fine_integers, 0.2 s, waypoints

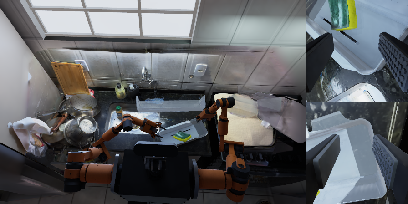R 479 -324 229, 13 12 -98, 10 -99 -11, 39. L 362 -42 246, 2 -70 -71, -80 42 -44, 52. Camera -169 -3 1473, 54 3 -84, 5 -100 0
47864,-32401,22883,-30154,-1464,-2061,3908,36181,-4221,24622,11878,-23602,9830,5208

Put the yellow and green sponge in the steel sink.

46095,-35503,22381,-29997,-4729,-2976,4008,33712,-7879,23817,9329,-24020,11481,5378
